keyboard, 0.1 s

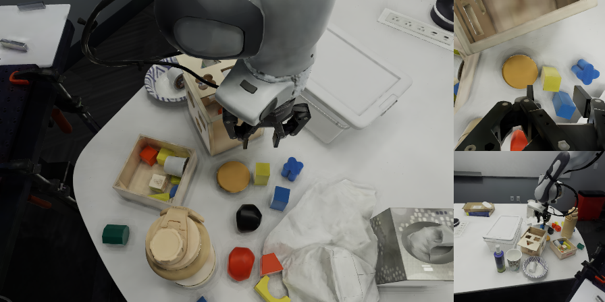R 61 471 264, -1 100 -2, 100 1 7, 53. Camera 612, 0 89 46, 100 0 0

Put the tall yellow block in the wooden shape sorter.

> d1 f5 s3 x1
